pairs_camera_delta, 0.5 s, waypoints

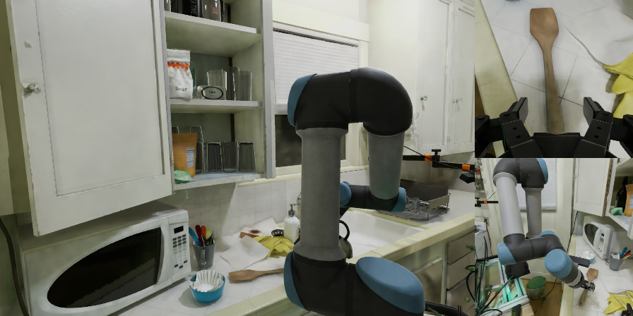R 239 343 952, -61 79 12, -6 -19 98, 63. Camera 526, -3 -100 -9

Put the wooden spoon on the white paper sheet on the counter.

done
